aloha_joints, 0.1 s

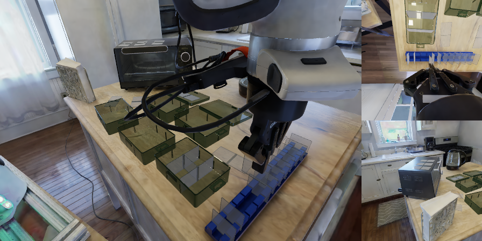R joints -29 23 -37 -112 19 129 32, 283 -549 130, 2 -2 -100, 96 -29 2, 2. Camera 9 -560 384, 71 45 -54, 52 -85 -4
[-0.505, 0.400, -0.638, -1.948, 0.329, 2.259, 0.565, 0.02]

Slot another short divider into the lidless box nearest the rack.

[-0.425, 0.290, -0.677, -2.044, 0.241, 2.246, 0.668, 0.00]
